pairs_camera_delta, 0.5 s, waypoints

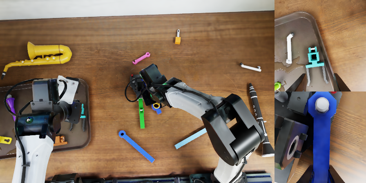R 57 12 925, -13 4 99, 93 -35 13, 16. L -211 45 751, 8 -13 99, 98 18 -6, 31. Camera 890, 0 -36 -93

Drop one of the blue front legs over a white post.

R: position x=+1 y=+1 z=+3 rotation rx=+0.1 ry=+0.4 rz=-0.2 grip=+12 | L: position x=+0 y=+0 z=+0 rotation rx=+0.0 ry=+0.0 rz=+0.1 grip=+1
